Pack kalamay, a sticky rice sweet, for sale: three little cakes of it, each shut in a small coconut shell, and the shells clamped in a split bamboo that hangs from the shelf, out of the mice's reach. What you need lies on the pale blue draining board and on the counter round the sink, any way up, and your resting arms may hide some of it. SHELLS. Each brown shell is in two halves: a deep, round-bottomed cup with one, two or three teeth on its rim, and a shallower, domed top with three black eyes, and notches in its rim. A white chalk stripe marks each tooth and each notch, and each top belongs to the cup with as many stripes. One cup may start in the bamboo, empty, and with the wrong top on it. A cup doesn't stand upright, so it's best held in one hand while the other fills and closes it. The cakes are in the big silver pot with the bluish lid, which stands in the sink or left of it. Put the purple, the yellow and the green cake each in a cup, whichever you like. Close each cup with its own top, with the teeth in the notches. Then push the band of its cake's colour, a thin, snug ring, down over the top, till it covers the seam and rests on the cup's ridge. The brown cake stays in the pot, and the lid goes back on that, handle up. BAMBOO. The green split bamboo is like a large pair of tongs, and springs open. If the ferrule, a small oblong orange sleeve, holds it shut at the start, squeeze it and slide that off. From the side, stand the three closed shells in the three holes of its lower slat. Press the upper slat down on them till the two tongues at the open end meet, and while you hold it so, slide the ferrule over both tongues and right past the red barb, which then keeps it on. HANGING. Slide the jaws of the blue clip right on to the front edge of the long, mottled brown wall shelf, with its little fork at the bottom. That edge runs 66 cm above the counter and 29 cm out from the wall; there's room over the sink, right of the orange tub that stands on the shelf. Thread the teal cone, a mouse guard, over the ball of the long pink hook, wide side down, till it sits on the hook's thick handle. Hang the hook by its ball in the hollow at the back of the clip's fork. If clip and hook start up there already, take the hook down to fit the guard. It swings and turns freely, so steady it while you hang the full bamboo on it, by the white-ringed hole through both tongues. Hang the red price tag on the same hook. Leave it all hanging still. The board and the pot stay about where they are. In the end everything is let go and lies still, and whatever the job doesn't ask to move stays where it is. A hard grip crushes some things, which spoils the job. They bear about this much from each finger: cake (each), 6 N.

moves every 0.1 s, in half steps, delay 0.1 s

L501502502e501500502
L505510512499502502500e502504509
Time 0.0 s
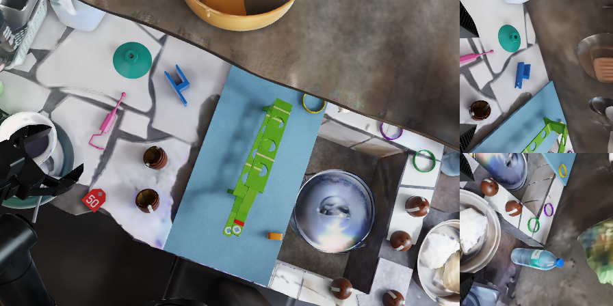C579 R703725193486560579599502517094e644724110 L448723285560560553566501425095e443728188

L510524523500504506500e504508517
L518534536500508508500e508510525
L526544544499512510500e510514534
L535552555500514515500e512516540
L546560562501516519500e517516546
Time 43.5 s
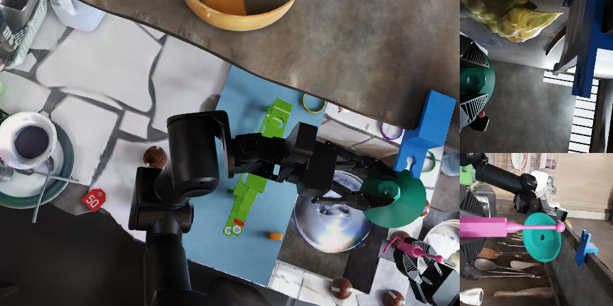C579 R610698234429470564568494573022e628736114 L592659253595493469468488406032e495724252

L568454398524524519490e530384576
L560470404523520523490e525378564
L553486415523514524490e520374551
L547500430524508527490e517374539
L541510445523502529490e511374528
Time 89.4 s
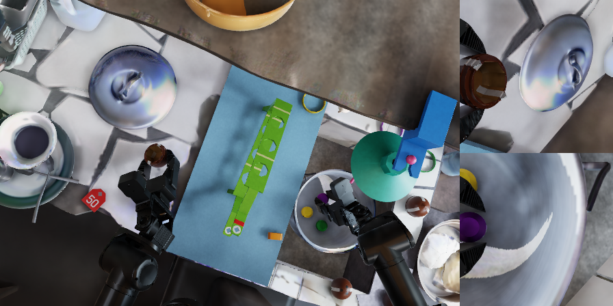C579 R616830260477592532586503551036e647739168 L487784288501560580588461529060e454729162

R510380501510490525500e545476454
R510350492511484528500e553468448
R511334482514478524500e554460444
R507334467514474518500e551456445
R499352456512472511500e543458453
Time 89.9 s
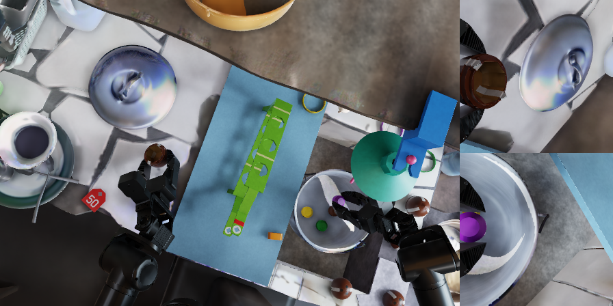C579 R617794256452581534574517565036e658732157 L487784288501560580588461529060e454729162

R495384457509476506500e534464465
R495432470506484502500e520478480
R497474487502494501500e506492493
R499496498
hold
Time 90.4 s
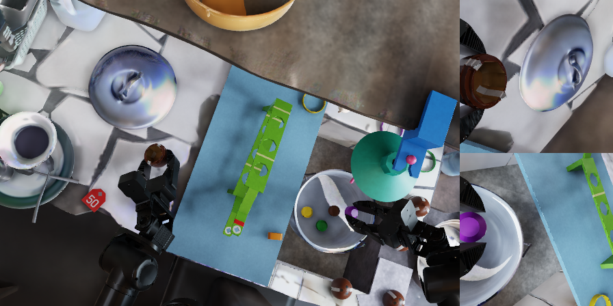C579 R617778250446578531565516574036e665725151 L487784288501560580588461529060e454729162

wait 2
R504476499502496501500e506492500
R516414496510488503500e523472491
R526340486520476501500e540446481
R526302465524464494500e547426477
R513310441522458487500e545420477
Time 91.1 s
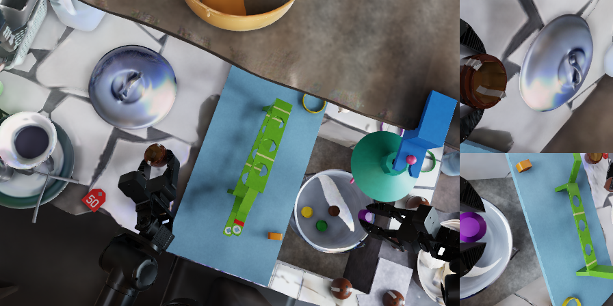C579 R620751245440575528551509585036e669718148 L487784288501560580588461529060e454729162

R501350434517462484500e537428479
R498408452510474486500e521452485
R497464479504488493500e508480494
R499492496
hold
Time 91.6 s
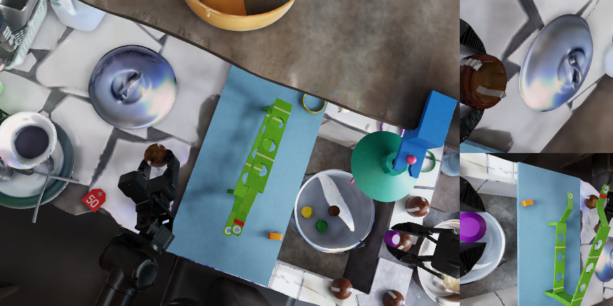C579 R620730235442578522534499594036e676706145 L487784288501560580588461529060e454729163

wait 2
L523486514504508499490e495504513
L585444547517526498490e488516546
L664388578533548500490e481528590
L720338582546564506490e478532631
L741306559555572512490e476520655
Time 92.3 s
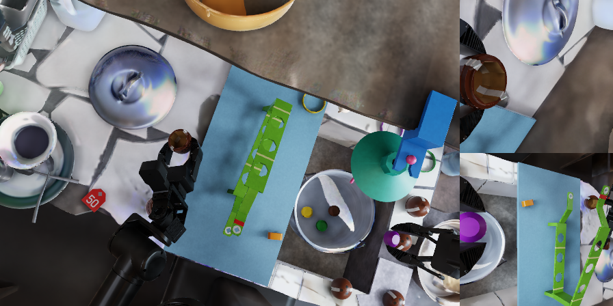C579 R620730235442578522534499594036e676706145 L515764301524544586592461494060e451731178

L730300521558572517490e479500662
L696322485558566523490e479480652
L652358465551556526490e483466628
L603402463540542523490e487464596
L557442473525524515490e491472558
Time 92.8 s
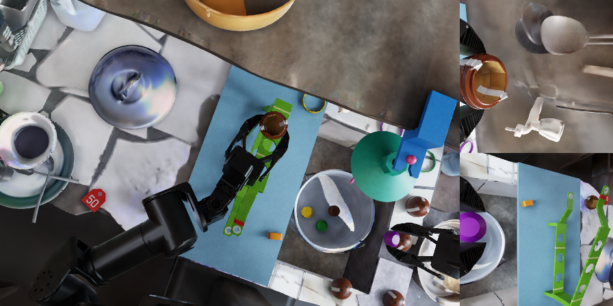C579 R620730235442578522534499594036e676706145 L559725298564515576577495436060e446729209

L524478488511510507490e496488524
L507496498
hold
hold
hold
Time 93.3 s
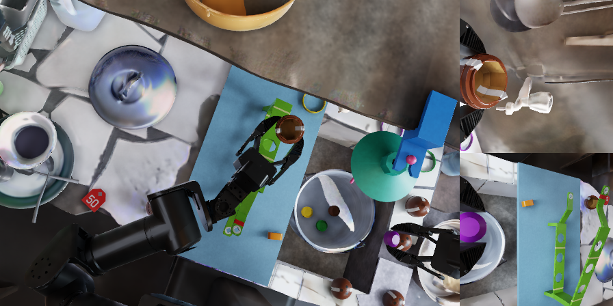C579 R620730235442578522534499594036e676706145 L562722297566513573574501433060e447728215

L512508495498504501490e506506502
L542524482495512503490e522520510
L582542462490526506490e546538522
L624556435487540509490e569548537
L655554406487552511490e590550550
L671552373488562515490e608542563
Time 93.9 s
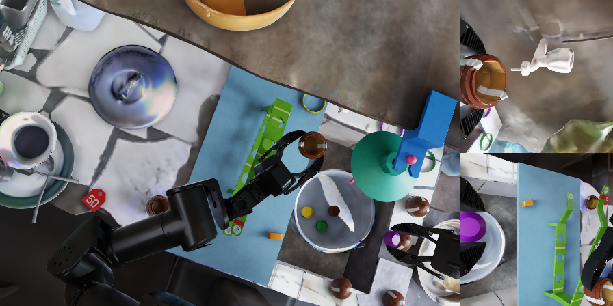C579 R620730235442578522534499594036e676706145 L586734283583525550552498415060e459734222

L670544348491568518490e618530572
L651540333496570524490e621512575
L619538335501566527490e616498571
L583536356506556526490e600486561
L549530391507544522490e577482547
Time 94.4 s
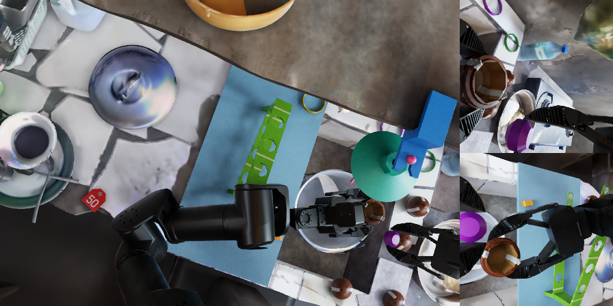C579 R620730235442578522534499594036e676706145 L619746243589546498497500400060e484739236

L523520436507526514490e546486529
L510506478505510505490e519492513
L501504496
hold
hold
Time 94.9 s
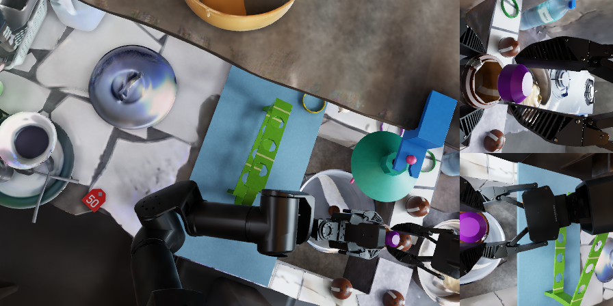C579 R620730235442578522534499594036e675706145 L622749235585551489485502401060e493736242

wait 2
R499512502
R499522502
R501518502
R501516502
R501516504
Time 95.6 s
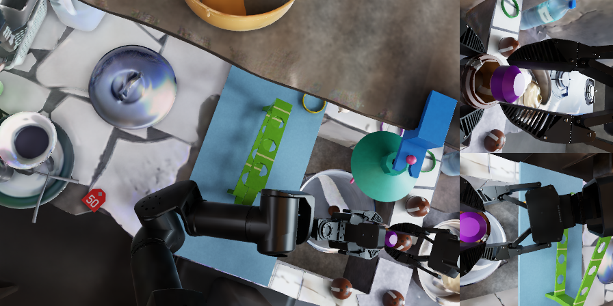C579 R620733235442578522534498594036e675707144 L622749235585551489485502401060e493736242

R497518503
R497516503
R498514501
R499514502
R501510504502502501511
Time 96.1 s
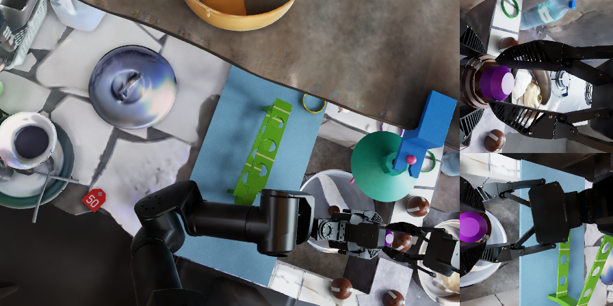C579 R619737235442578522534499594036e674708143 L622749235585551489485502401060e493736242

R501506502500502500511
R501502502500502500509
hold
hold
hold
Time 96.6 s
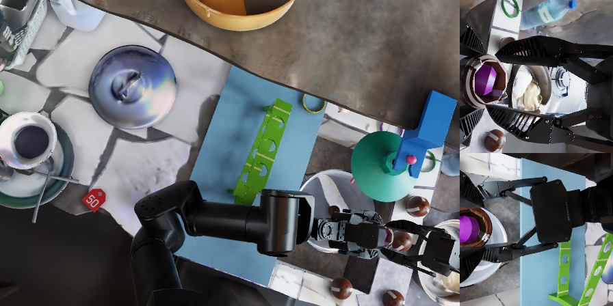C579 R619737235442578523534498594046e674708143 L622749235585551489485502401060e493736242

hold
R502488501
R504478499
R504470499500498500526
R505470497500500500526
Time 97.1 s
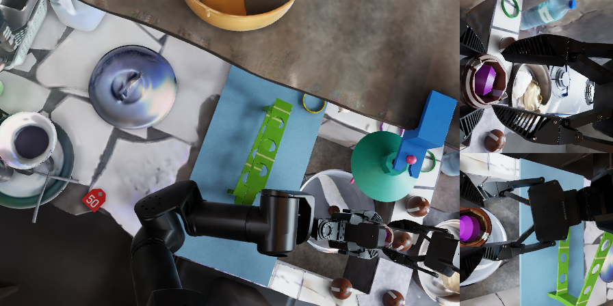C579 R619734235442578522534499594052e675708144 L622749235585551489485502401060e493736242

R506470500500500500520
R505470497502500501508
R504482499
R502494499
hold
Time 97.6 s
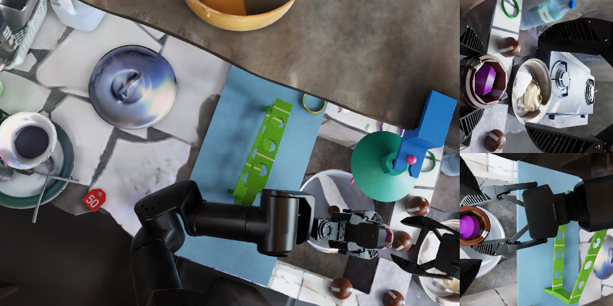C579 R621729235442578524535498594072e675706144 L622749235585551489485502401060e493736242

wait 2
R507512498499498498500e501498496
R524542494499492489500e496498483
R544580482499488479500e495498466
R553606464494482476500e491498454
R550604451490480477500e492494459
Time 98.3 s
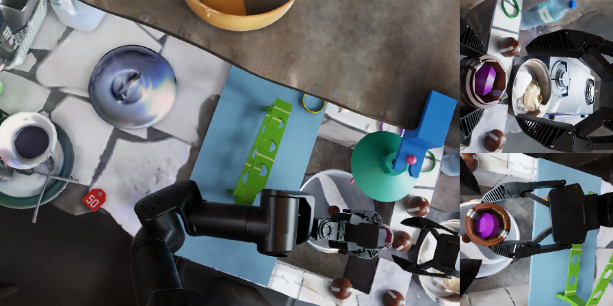C579 R628742232451585519525493597072e675706140 L622749235585551489485502401060e493736242

R535574460490486483500e494494474
R514532479494494492500e499496489
R503508495
hold
hold
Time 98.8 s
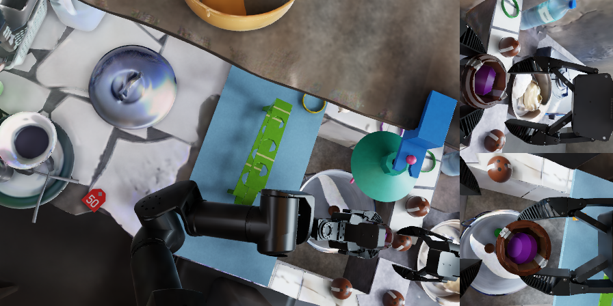C579 R632751227456589512519496598072e674705135 L622749235585551489485502401060e493736242

hold
R501508498500498500500e499502498
R494532490501490498500e498502493
R484564473499480498500e497500489
R471592453496472499500e496500484
R462606432494466500500e494500482
R453610411493460504500e494500482
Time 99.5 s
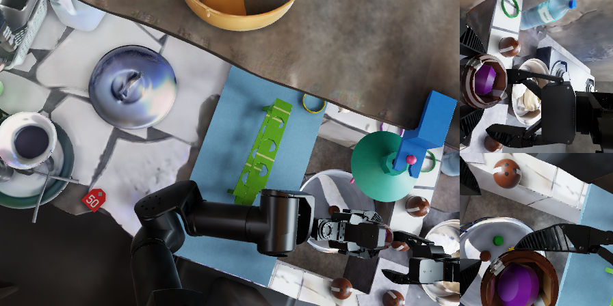C579 R627768219456590503498496600072e673705133 L622749235585551489485502401060e493736242

R448602400492460506500e494498482
R451586396492466508500e494498482
R458564408493472511500e496498484
R472538439494482507500e498498491
R490516475498494501500e499498498
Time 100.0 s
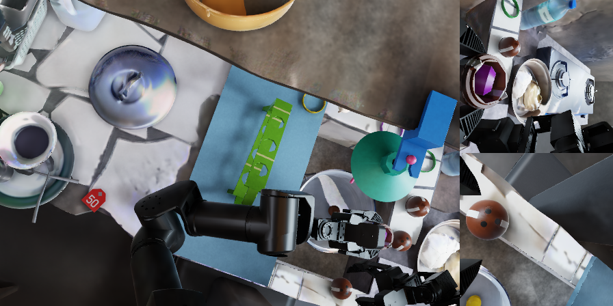C579 R617786197452587485470500596072e672705129 L622749235585551489485502401060e493736242

R497504495
hold
hold
hold
R492506500
R484514498
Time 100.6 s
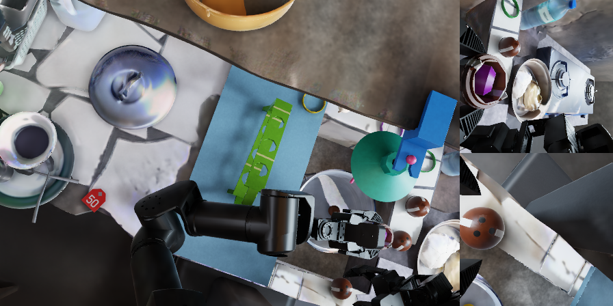C579 R616788196453587485470500595072e671705129 L622749235585551489485502401060e493736242

R486510498
R488510497
R490514499
R488514499
R492514498
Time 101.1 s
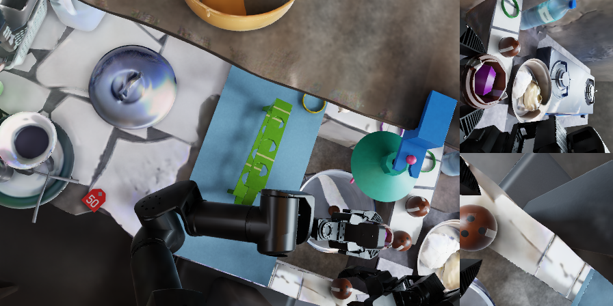C579 R613791196453587485470500595072e670708128 L622749235585551489485502401060e493736242

R494514498
R494514498
R496510501
R498504501499500502460
R499502502499500502460
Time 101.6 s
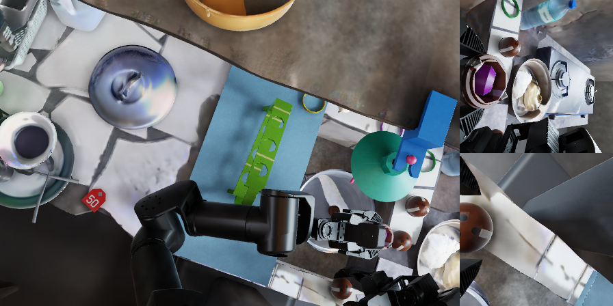C579 R612793195452587485470500595065e668711128 L622749235585551489485502401060e493736242

R500502500500500500460
R500502500500500500460
R500500500498500499460
R500500500498500499460
R500488500
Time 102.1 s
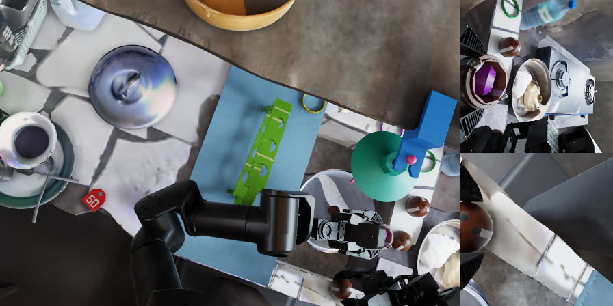C579 R612793195452587485470500595059e669710128 L622749235585551489485502401060e493736242

R500478500
R500478500
R501478498
R499472498
R500478500
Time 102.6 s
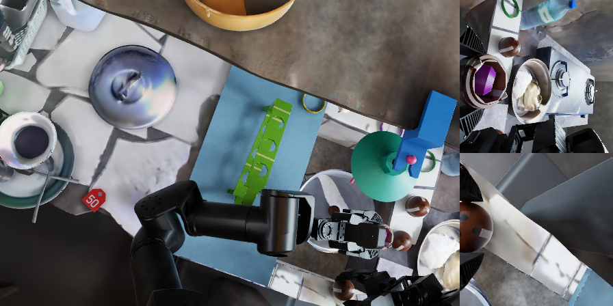C579 R612788195452587485470500595059e670708128 L622749235585551489485502401060e493736242

R499490502
hold
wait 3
R507490512502504499490e502496501
R530468545505514495490e505492503
R557434583507524489490e510490511
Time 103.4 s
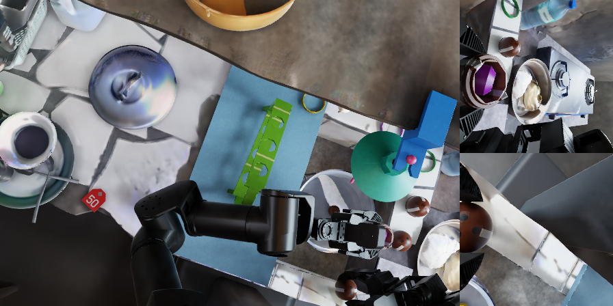C579 R614784199453587488474500597059e671706129 L622749235585551489485502401060e493736242

R578398607509532488490e514486518
R584368615515536489490e516482519
R581352602515536491490e514480516
R567348577514532495490e512480516
R550362554513528497490e512480511
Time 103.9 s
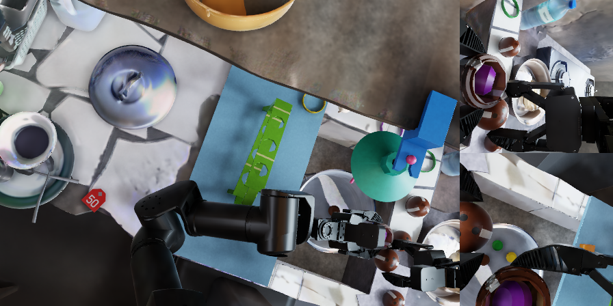C579 R632753223458590508505493600059e674702132 L622749235585551489485502401060e493736242

R535390532509522498490e508482508
R519430515506512500490e507488506
R506468508e503496503
R502492501
hold
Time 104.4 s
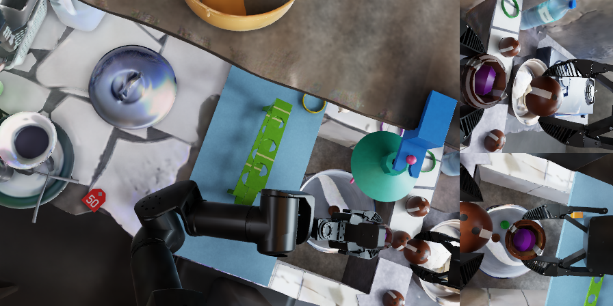C579 R637737227459590517515489598059e675700133 L622749235585551489485502401060e493736242

hold
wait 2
R495498505499502502490e501500502
R481494516501510511490e498510508
R464488528503520519490e496524514
R450484533502526525490e493536521
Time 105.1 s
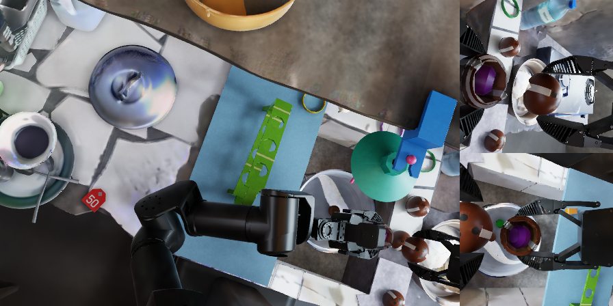C579 R633736230454586521524490597059e675702136 L622749235585551489485502401060e493736242

R442480532499528527490e492540531
R441482530497524526490e490540537
R444486523496520522490e492536537
R455492513496514515490e494526531
R471494507498506508490e496516522
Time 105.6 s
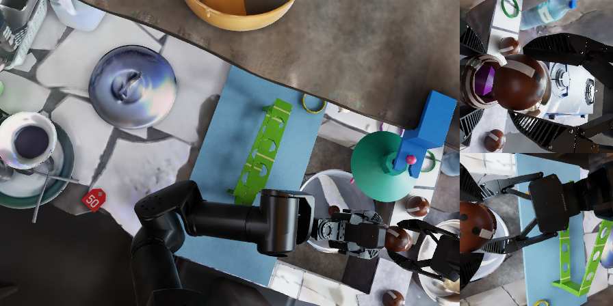C579 R620733235442576529545500589059e673710142 L622749235585551489485502401060e493736242

R489498503e499506510
R497498503
hold
hold
hold
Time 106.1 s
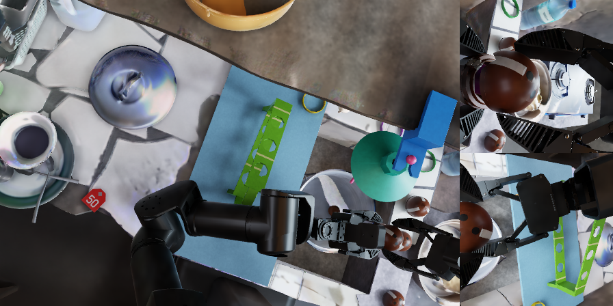C579 R618733236441576529545501589059e673712144 L622749235585551489485502401060e493736242

hold
R500510500
R498520499
R496520499
R498516501
R499514502
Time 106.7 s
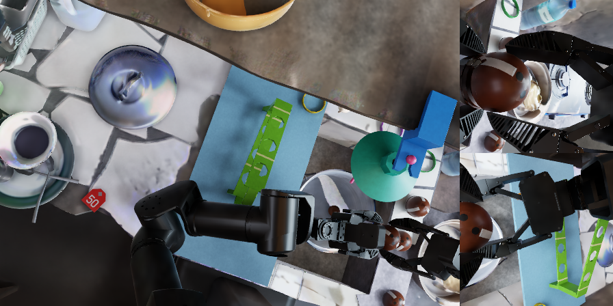C579 R618736236442576529545500589059e672713143 L622749235585551489485502401060e493736242

R499512502
R498512499
R499512502
R500508500500500500516
R500504500500500500516
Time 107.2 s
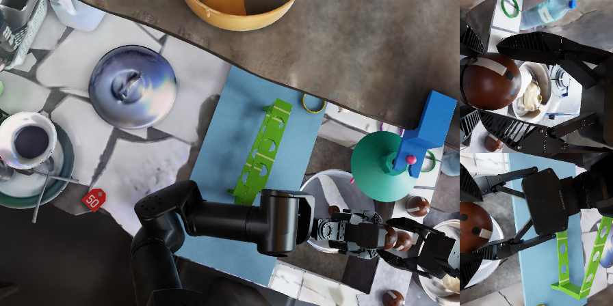C579 R618738236442576529545501589060e671713142 L622749235585551489485502401060e493736242

R500500500500500500514
R501500502500502500506
hold
hold
hold
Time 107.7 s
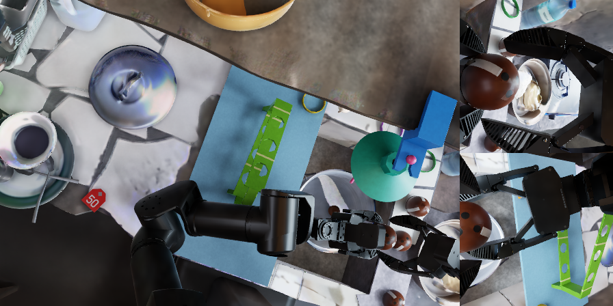C579 R618738236442576529546501589074e671713142 L622749235585551489485502401060e493736242

hold
R502488499500500500508
R507478496500500500508
R507482496500500500507
R509482496
R510476494
R509482498
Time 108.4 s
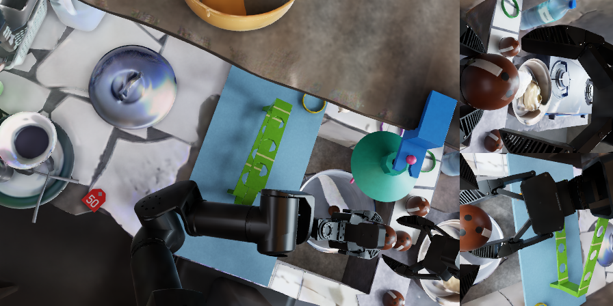C579 R619734235441576529546501589082e672712143 L622749235585551489485502401060e493736242

R509482498
R510476494
R509480496
R504492499
hold
